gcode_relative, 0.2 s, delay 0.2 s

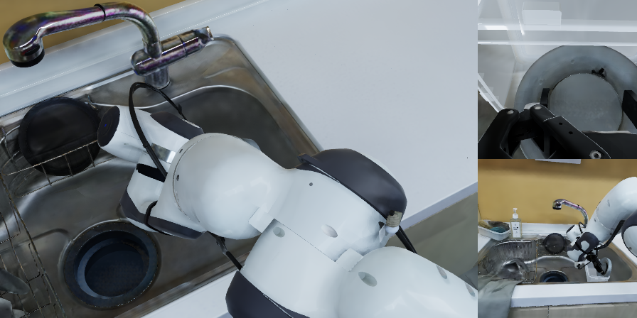R 665 -3 167, -12 -64 -76, 98 -20 1, 76. Camera 91 341 1153, 50 -30 -81, -51 -86 0

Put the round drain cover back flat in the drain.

G91 G1 X0.0 Y1.0 Z2.6 A-0.4 B0.0 C0.0 S33.2
